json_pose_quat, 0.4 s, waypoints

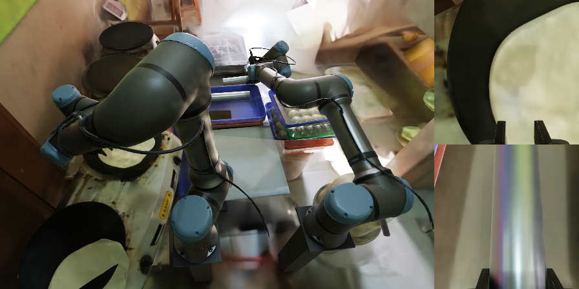R 951 -125 50, 26 49 -83, 94 8 34, 48. L 365 569 208, 7 -3 -100, 76 -64 7, 28. Camera -260 182 1013, 60 -6 -80, -10 -99 0
{"right": {"position": [0.951, -0.125, 0.050], "rotation": [0.061, -0.617, -0.731, -0.285], "gripper": 0.048}, "left": {"position": [0.365, 0.569, 0.208], "rotation": [0.029, 0.906, 0.422, 0.025], "gripper": 0.028}}

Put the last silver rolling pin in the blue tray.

{"right": {"position": [0.923, -0.095, 0.096], "rotation": [0.077, -0.630, -0.725, -0.268], "gripper": 0.007}, "left": {"rotation": [0.029, 0.906, 0.422, 0.026]}}
